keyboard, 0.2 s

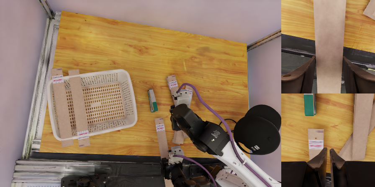R 277 680 -11, -5 92 39, 98 -3 19, 4. L 275 772 -220, -5 88 48, 99 -2 15, 43. Camera 827, 19 97 14, 98 -19 0

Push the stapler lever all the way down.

R> a11 f17 w4 k2 L> a1 f2 x43
